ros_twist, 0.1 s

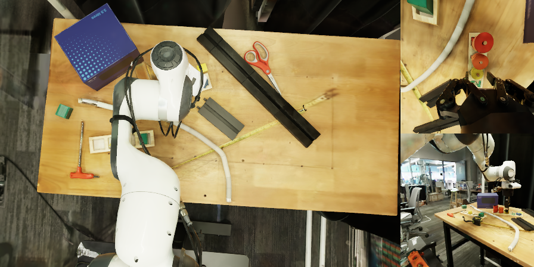R 752 43 37, 1 0 -100, 91 41 1, 53. Camera 547 -51 1023, 6 1 -100, 12 -99 0

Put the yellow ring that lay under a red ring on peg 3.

twist: {linear: {x: -0.069, y: -0.080, z: 0.158}, angular: {x: 0.00, y: 0.00, z: 0.00}}
gripper: {position: 0.060}
